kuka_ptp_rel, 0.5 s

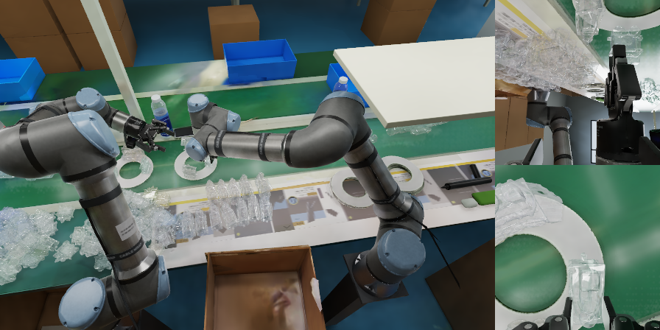R joints -36 -133 -68 -68 90 76, 557 97 70, 0 -1 -100, -39 -92 1, 30. L joints -75 -122 -82 -126 42 -26, 550 232 207, -36 -87 -34, 93 -37 -3, 87. Camera -221 47 960, 63 -10 -77, -16 -99 0

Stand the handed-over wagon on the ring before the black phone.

R: PTP_REL {A1 -0.03, A2 -0.35, A3 -0.31, A4 0.65, A5 0.02, A6 -0.03}
R: GRIP(0.0)
L: GRIP(87.6)
